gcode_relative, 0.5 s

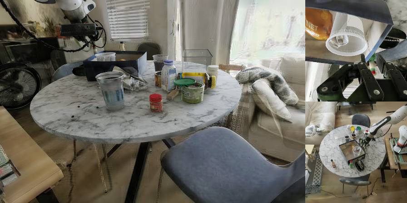R 561 122 203, 49 44 -76, -66 75 1, 30. Camera 95 -647 268, 70 56 -45, 61 -79 -5

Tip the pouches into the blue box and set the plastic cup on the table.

G91 G1 X5.6 Y9.4 Z-5.0 A1.5 B-1.7 C1.7 S29.9
